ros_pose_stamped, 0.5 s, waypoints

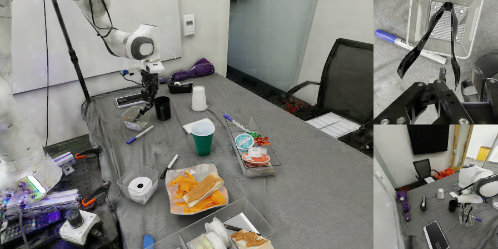R 482 208 119, -16 -4 -99, 68 72 -14, 36. Camera 227 -704 632, 36 74 -57, 88 -47 -5
pose: {position: {x: 0.4823, y: 0.2080, z: 0.1187}, orientation: {x: -0.371, y: -0.925, z: 0.048, w: 0.068}}
gripper: {position: 0.0362}

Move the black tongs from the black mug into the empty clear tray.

pose: {position: {x: 0.4938, y: 0.2114, z: 0.2082}, orientation: {x: -0.371, y: -0.924, z: 0.051, w: 0.077}}
gripper: {position: 0.0840}
